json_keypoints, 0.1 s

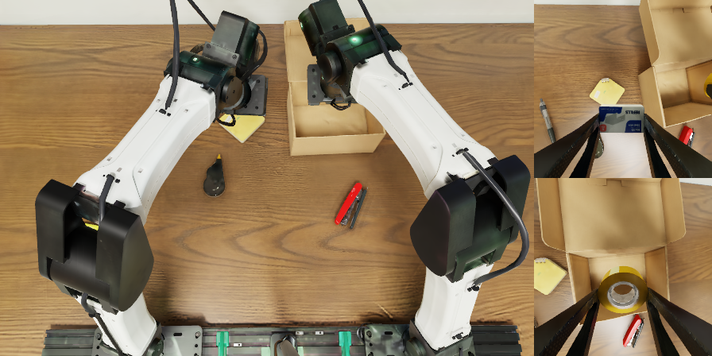R 466 -105 164, 39 -14 -91, -4 -99 14, 54. L 448 66 163, 43 -19 -88, -15 -98 14, 52. Camera 66 34 789, 33 -1 -94, -1 -100 0
{"right": {"points": [418.5, -87.6, 272.7, 467.4, -68.1, 158.7, 464.0, -141.8, 168.9]}, "left": {"points": [396.4, 89.7, 269.3, 442.4, 31.2, 168.5, 453.2, 101.6, 158.3]}}

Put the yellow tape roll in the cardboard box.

{"right": {"points": [432.5, -99.1, 232.7, 480.6, -104.6, 121.6, 479.0, -137.8, 127.7]}, "left": {"points": [396.4, 89.6, 269.2, 445.4, 51.2, 165.4, 450.1, 81.7, 161.0]}}
